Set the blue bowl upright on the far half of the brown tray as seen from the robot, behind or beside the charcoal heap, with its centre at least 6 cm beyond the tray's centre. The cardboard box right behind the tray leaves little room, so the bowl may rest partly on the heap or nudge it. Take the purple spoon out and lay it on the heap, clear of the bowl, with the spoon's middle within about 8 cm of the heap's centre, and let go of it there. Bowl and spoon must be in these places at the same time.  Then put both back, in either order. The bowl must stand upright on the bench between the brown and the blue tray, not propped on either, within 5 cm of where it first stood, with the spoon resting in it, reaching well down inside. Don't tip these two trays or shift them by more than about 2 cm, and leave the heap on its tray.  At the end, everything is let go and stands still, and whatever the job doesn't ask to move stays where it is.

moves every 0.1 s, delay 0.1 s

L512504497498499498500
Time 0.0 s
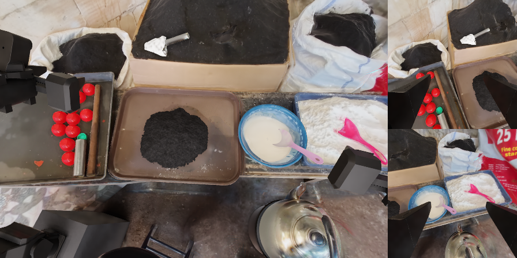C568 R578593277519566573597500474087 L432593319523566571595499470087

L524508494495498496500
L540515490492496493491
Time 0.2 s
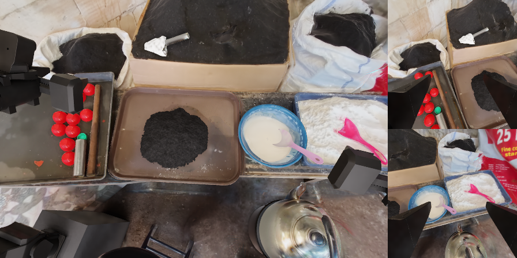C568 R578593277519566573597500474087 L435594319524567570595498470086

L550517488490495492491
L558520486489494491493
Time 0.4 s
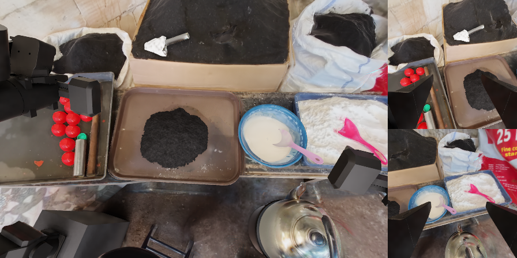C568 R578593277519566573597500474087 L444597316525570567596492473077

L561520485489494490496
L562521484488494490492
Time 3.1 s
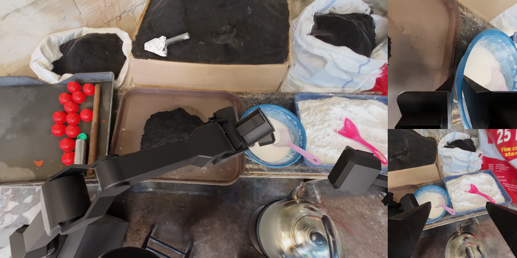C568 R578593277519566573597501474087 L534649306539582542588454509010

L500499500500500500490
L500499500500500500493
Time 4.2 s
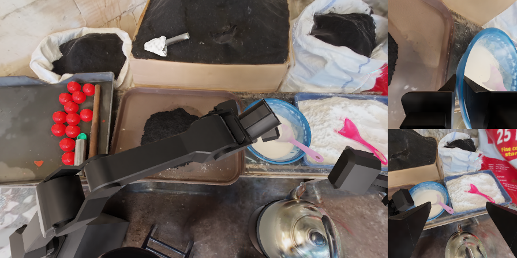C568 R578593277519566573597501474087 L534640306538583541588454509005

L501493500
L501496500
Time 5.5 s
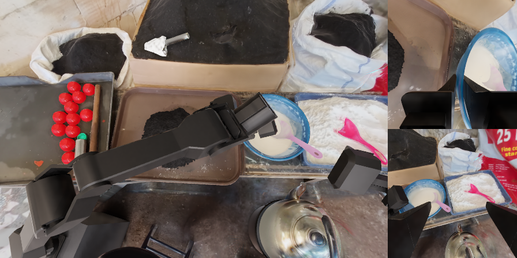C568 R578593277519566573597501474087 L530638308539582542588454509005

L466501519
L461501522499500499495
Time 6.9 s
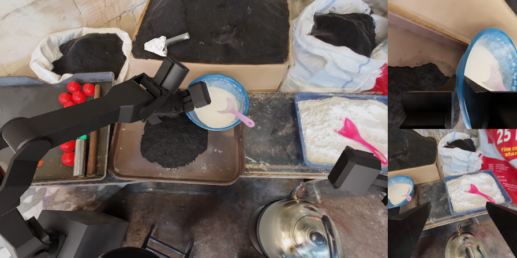C568 R578593277519566573597501474087 L495644329540582541587452511005

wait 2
L500506500
L499512500
L498515501
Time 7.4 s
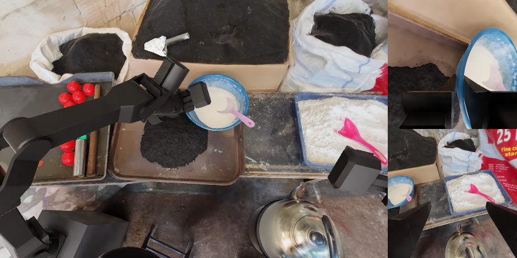C568 R578593277519566573597501474087 L495646329540582541587452511005

L499513501
R494503504497496498500 L500507501500500499514
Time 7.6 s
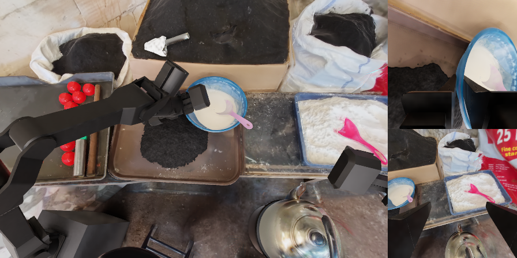C568 R578593277519566573597501474087 L495649330540582541587452511005

R487507508493492496500 L500503500500500500508
R479512514488486494489 L499503499500500500522
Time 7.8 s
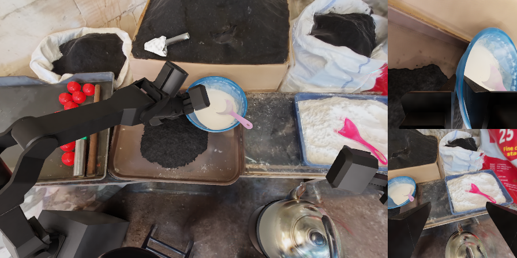C568 R576593278517568572597499477087 L495649330541581541586451510012

R474514517485482492489 L498504499500500501509
R470516520484479491491 L493495494499500501513
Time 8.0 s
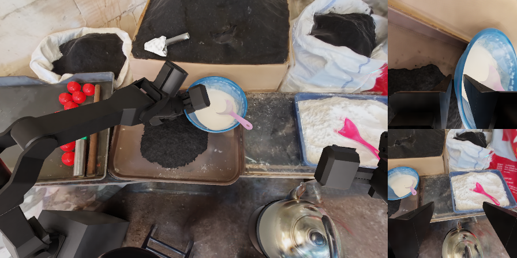C568 R572596280513573567599493488075 L496649330542581541586450510025

R469517521483478491495 L488484489
R469518521482478491489 L476474486500500501510
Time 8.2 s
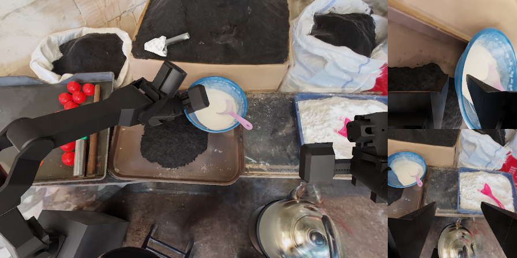C568 R566599284508580560599487505067 L494646329542581541586451510030

R468518520482478490500 L467469485500500501507
R470517520482478490489 L453472492499500501505
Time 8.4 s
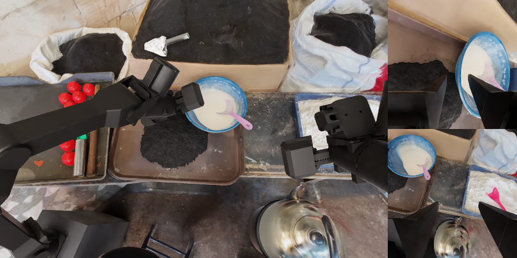C568 R559603288504587550596482522059 L489640326541581542586451510038

R472516519482478490500 L443478498
R476515517482479491488 L438482502
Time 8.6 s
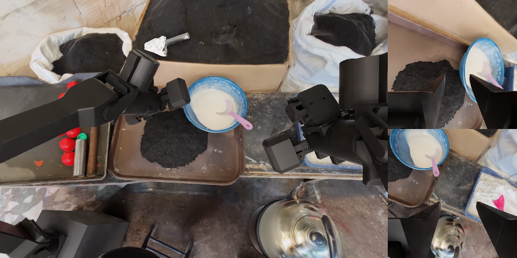C568 R552607293503593536588480544047 L476633325542581541586451511040

R477514516482479491500 L439481502
R472519521490487494494 L444483502
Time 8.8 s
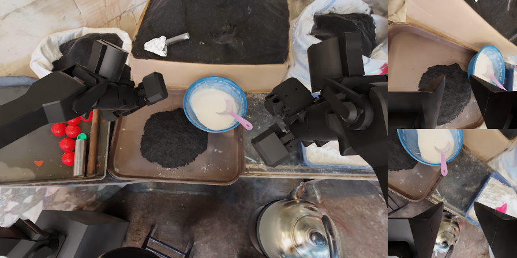C568 R548610296504596528581481555043 L467629326542581541586450511040

R466525527497495498500 L448486501
R471523525500500500495 L461490501
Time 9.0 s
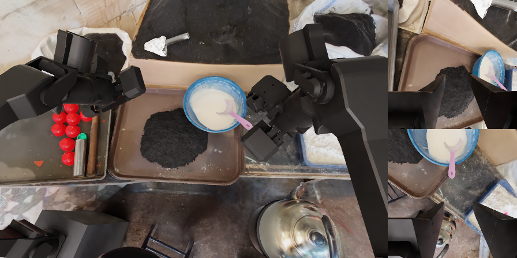C568 R540616302506597522576481563039 L454624326542581541586450511040

R479517519 L471493500
R491508509 L486497500
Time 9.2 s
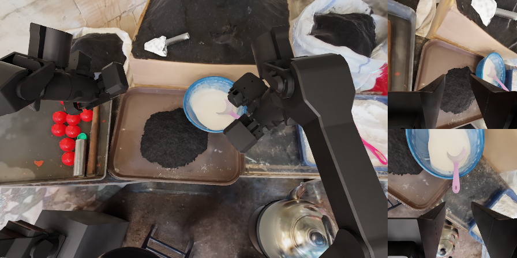C568 R537619305505597522576482563039 L449623326542581541586450511040

R497502503 L496500500
L500502499
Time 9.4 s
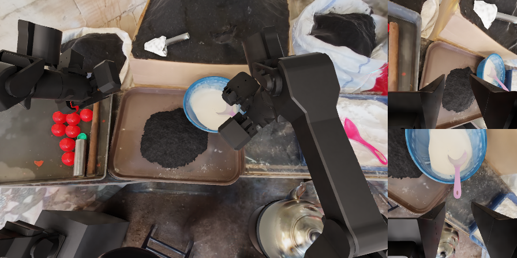C568 R535620306506597522576482563039 L447622326542581541586450511040

hold
L499503499
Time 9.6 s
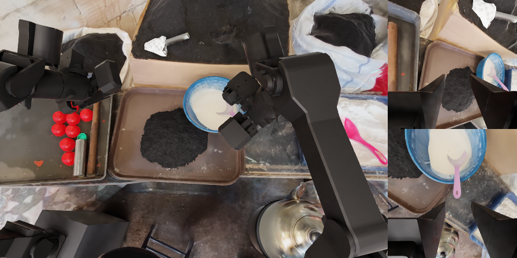C568 R535620306506597522576481563039 L447622326542581540586450510040

L500502499
L500502499
hold
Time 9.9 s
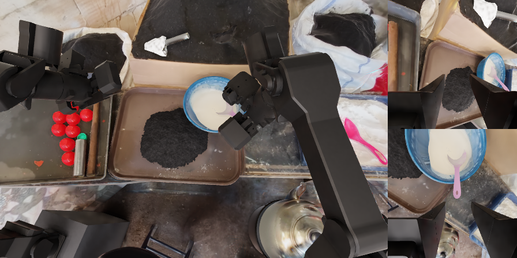C568 R535620306506597522576481563039 L447622326542581540586450510040

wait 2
R501512503
R503524506
R504534508
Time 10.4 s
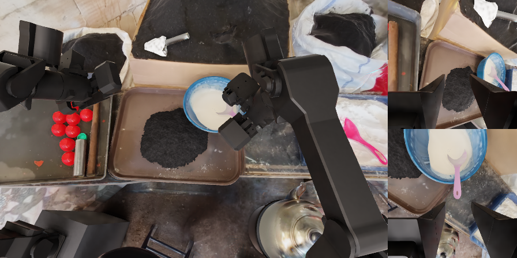C568 R535623307506597522576481562039 L447622326542581540586450511040

R503536510500501500500
R501531509500501500494
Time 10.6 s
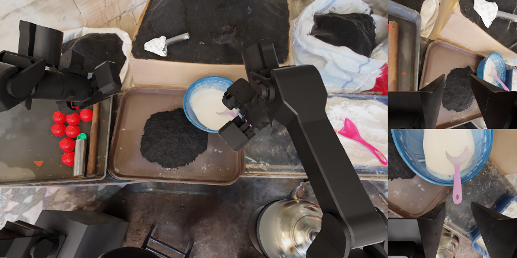C568 R536630308506597522576481562039 L447622326542581540586450511040

R501526507500500500494
R501514503500500500485
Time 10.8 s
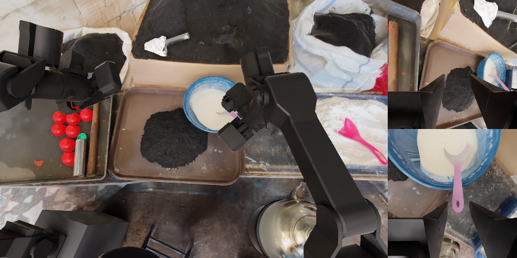C568 R537636310506597522576481562032 L447622326542581540586450511040

R501505501500500500487
R500500500500500500477
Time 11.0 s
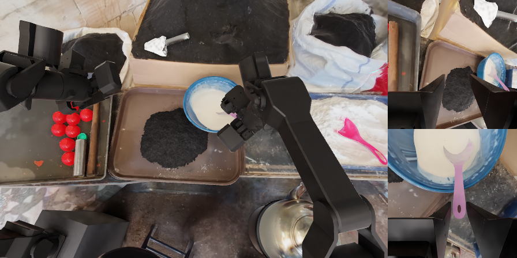C568 R537639310506597522576481562021 L447622326542581540586450511040

R500499500500500500483
R500499500500500500485
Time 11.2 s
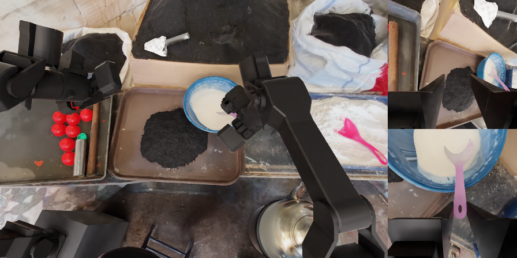C568 R537639310506597522576481562016 L447622326542581540586450511040

R500500500500500500486
R500489500503500503486
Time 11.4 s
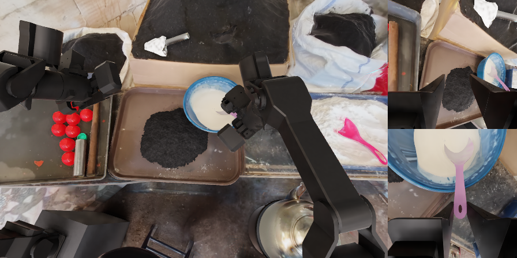C568 R537638310506597522576481562016 L447622326542581540586450511040

R500477500506500505490
R501468499511501509490
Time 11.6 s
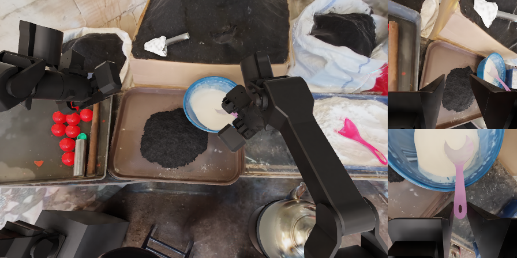C568 R537636310504597524577481561016 L447622326542581540586450511040

R502464497514501511490
R502468496514501512490
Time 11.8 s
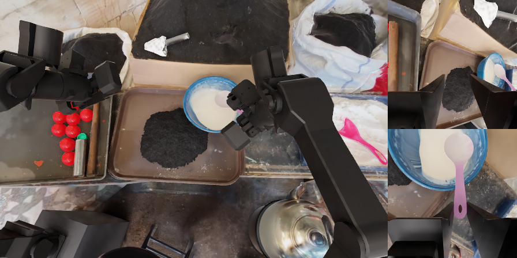C568 R537627310496594534579482559016 L447622326542581540586450511040

R502472496513501511490
R501486497507501506490
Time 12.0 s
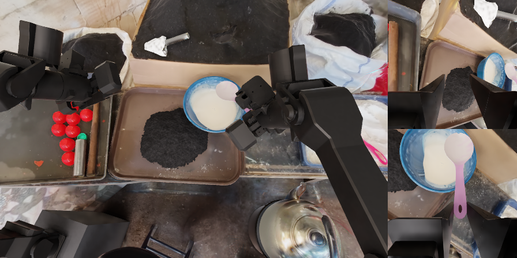C568 R538623310491591541580482557016 L447622326542581540586450511040

R500496499
hold
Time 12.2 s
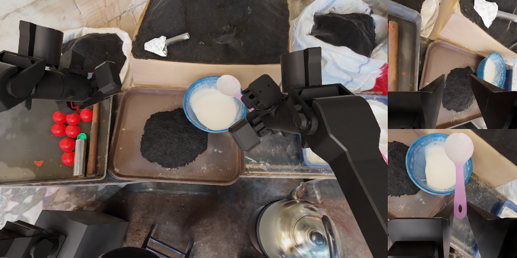C568 R538620309487588545581483555016 L447622326542581540586450511040

hold
hold
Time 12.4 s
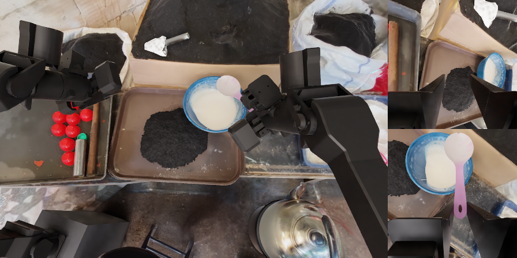C568 R538620309488588545581483555016 L447622326542581540586450511040

hold
R488501495501500501490
R476502489502499503490
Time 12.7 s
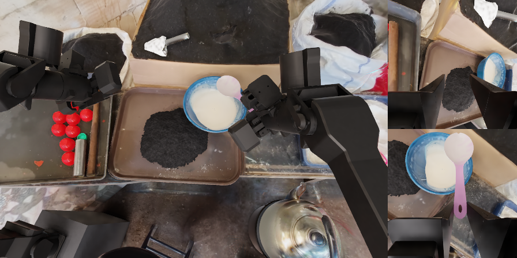C568 R537620309488588545582483555016 L447622326542581540586450511040

R460503480504499504490
R451504475506500505490
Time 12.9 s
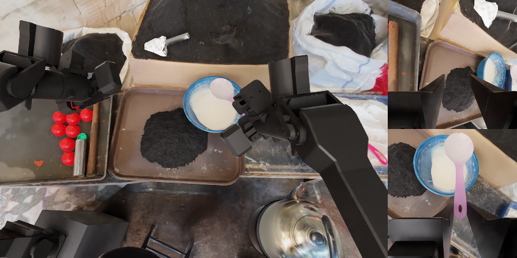C568 R529621305485587547582484556016 L447622326542581540586450511040

R443505472506500506490
R441504471507500507490
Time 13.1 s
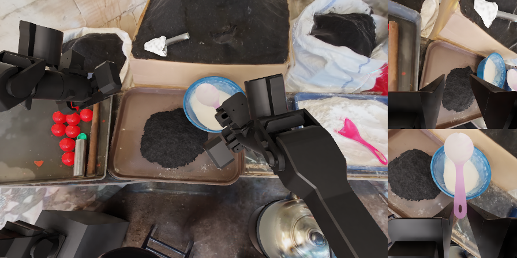C568 R521622300483585550582484555016 L447622326542581540586450511040

R442511471507500507490
R445519472507500506490
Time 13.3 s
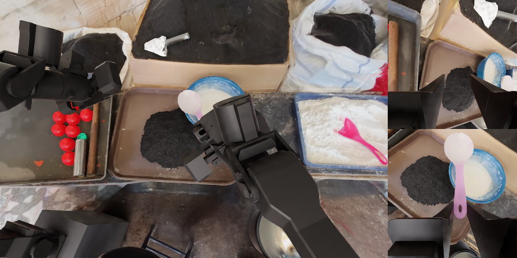C568 R509623294479581554583485554016 L447622326542581540586450511040

R465539482504500503490
R485553493
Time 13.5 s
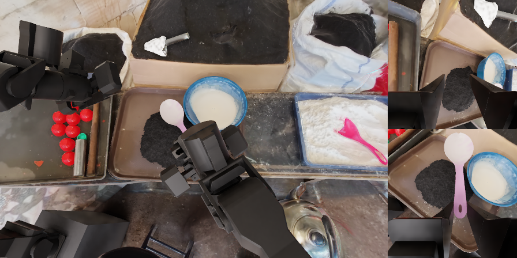C568 R497630288476578558583486553016 L447622326542581540586450511040

R498551499
R499542499
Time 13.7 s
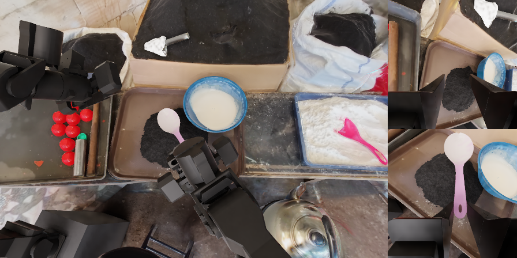C568 R497639288476578558583485553016 L447622326542581540586450511040

R500527500
R500519500
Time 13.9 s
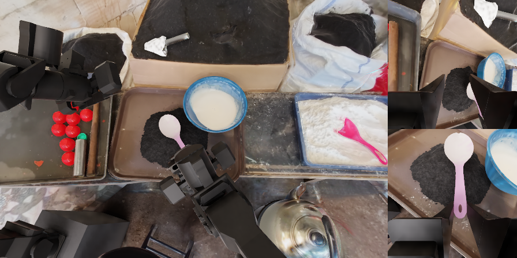C568 R497646288476578558583485554016 L447622326542581540586450511040

R500508500500500500514
R500503500500500500511
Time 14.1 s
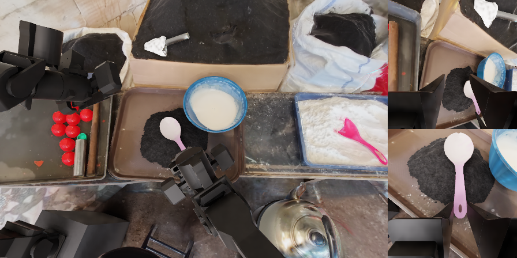C568 R497649288476578558583485554016 L447622326542581540586450511040

R500500500500500500521
R500500500500500500507
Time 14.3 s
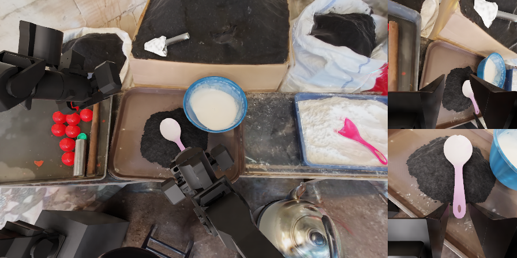C568 R497650288476578558583485554030 L447622326542581540586450511040

R499491499500500500506
R498482499
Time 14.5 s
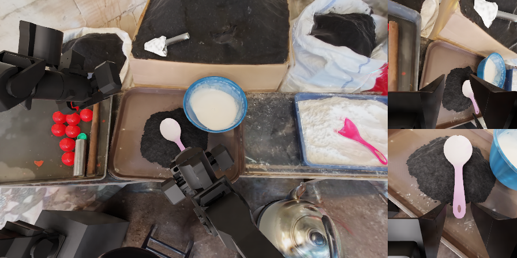C568 R497649288476578558583485554038 L447622326542581540586450511040

R493480506
R490484512
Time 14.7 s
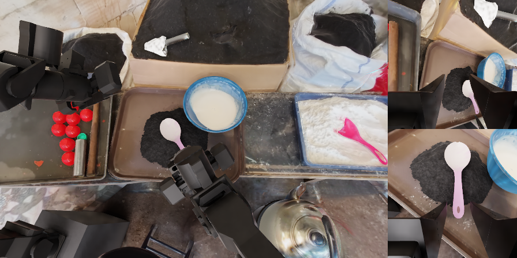C568 R496645288476578558583485554036 L447622326542581540586450511040

R493492509
R497498503
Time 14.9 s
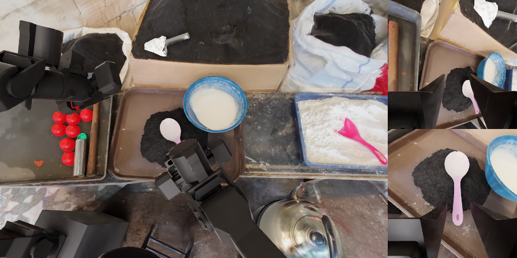C568 R494643290476578558583485554036 L447622326542581540586450511040

hold
hold
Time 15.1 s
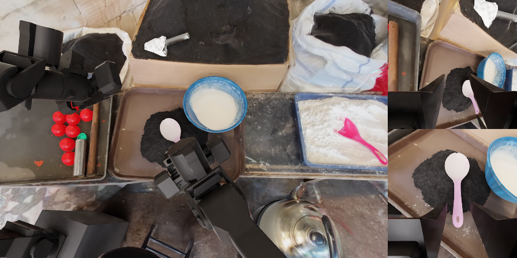C568 R494643291476578558583485554036 L447622326542581540586450511040

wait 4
R499509506500499500500
R496517511501498501500
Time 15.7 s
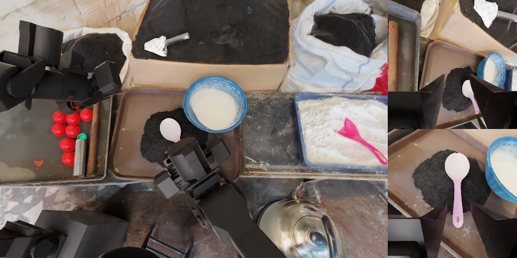C568 R494643291476578558583485554036 L447622326542581540586450511040

R495519513501499501494
R495516513500499501494
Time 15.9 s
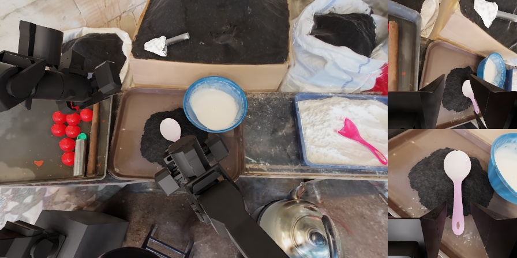C568 R493647293475577559583485554034 L447622326542581540586450511040

R496509508500500500484
R499502503500500500488
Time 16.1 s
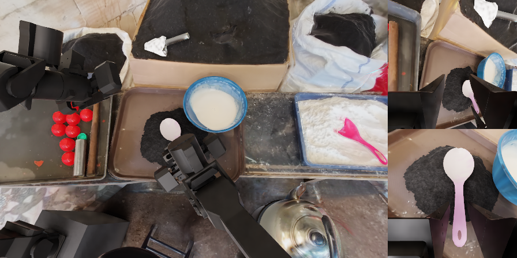C568 R492650295475577558583486555025 L447622326542581540586450511040

R499500499500500500479
R500499500500500500486
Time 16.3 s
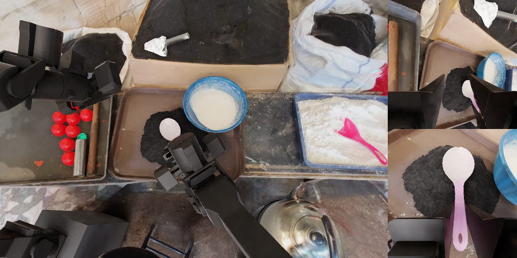C568 R492651296475577558583486555013 L447622326542581540586450511040

R500500500500500500489
R500500500500500500489
